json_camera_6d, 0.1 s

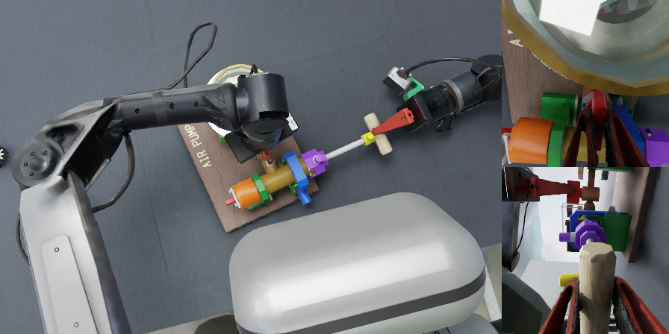R 228 -61 982, -90 42 -6, -2 11 99, 20. L 20 -37 936, 1 17 99, 87 -49 7, 7. Camera 1037, 0 -17 -98
{"right": {"position": [0.228, -0.061, 0.982], "rotation": [-0.427, -0.899, 0.096, -0.017, 0.113, 0.993], "gripper": 0.020}, "left": {"position": [0.020, -0.037, 0.936], "rotation": [-0.494, -0.856, 0.154, 0.869, -0.489, 0.074], "gripper": 0.007}}

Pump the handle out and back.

{"right": {"position": [0.211, -0.053, 0.980], "rotation": [-0.440, -0.893, 0.100, -0.027, 0.124, 0.992], "gripper": 0.000}, "left": {"position": [0.020, -0.037, 0.936], "rotation": [-0.494, -0.856, 0.154, 0.869, -0.489, 0.074], "gripper": 0.000}}
